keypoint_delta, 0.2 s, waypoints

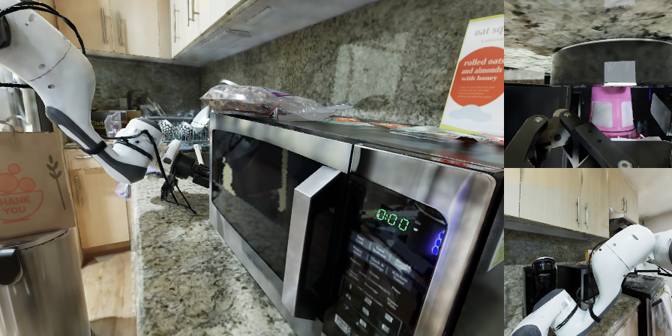R -74 270 757, 92 39 8, -9 0 100, 70. Camera 321, 2 27 96, 100 -6 0

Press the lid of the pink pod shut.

R500474498499501495498501504
